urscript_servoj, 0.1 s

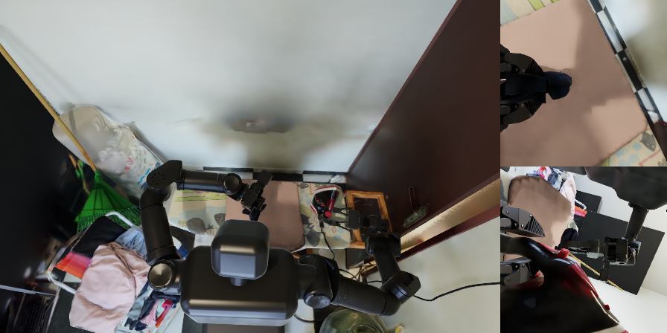R joints 22 -67 1 -84 -65 -49 86, 308 -344 128, 14 99 -5, 94 -12 32, 28. L joints 79 158 78 -111 160 27 71, 362 -51 75, 21 -12 -97, -49 -87 0, 24. Camera -135 -25 1252, 52 1 -86, 4 -100 1
servoj([0.3828, -1.1741, 0.0171, -1.4576, -1.1404, -0.8586, 1.5050]) # right
rq_move(180) # right
servoj([1.3875, 2.7618, 1.3605, -1.9377, 2.7919, 0.4669, 1.2394]) # left
rq_move(190) # left

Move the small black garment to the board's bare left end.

servoj([0.3376, -1.1405, 0.0508, -1.4225, -1.1195, -0.8576, 1.5273]) # right
rq_move(255) # right
servoj([1.3750, 2.6062, 1.3433, -2.0171, 2.7541, 0.5283, 1.2113]) # left
rq_move(255) # left
